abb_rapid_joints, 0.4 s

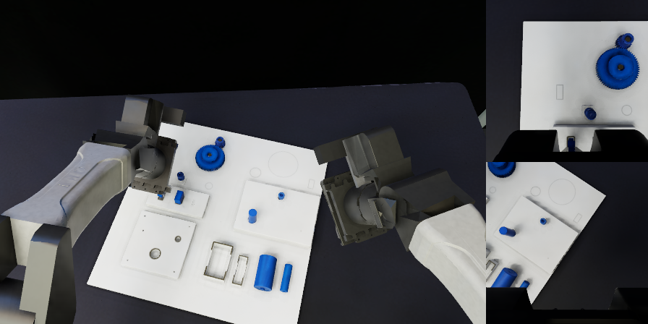R joints 14 72 59 -53 0 0, 244 -187 137, 40 10 -91, 26 -97 0, 28. L joints -16 110 76 -31 1 2, 393 135 46, 40 -13 -91, -32 -95 0, 6. Camera 2 10 820, 49 -5 -87, -9 -100 0
T_ROB_R: MoveAbsJ [14.5,71.9,58.9,-52.6,0.0,-0.2], vmax, fine, tool0;
T_ROB_R: g_MoveTo 27.7;
T_ROB_L: MoveAbsJ [-16.1,110.0,76.2,-31.4,1.1,2.3], vmax, fine, tool0;
T_ROB_L: g_MoveTo 6.5;

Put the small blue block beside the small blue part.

T_ROB_R: g_MoveTo 27.4;
T_ROB_L: MoveAbsJ [-16.0,109.3,75.2,-30.1,1.2,2.3], vmax, fine, tool0;
T_ROB_L: g_MoveTo 0.0;
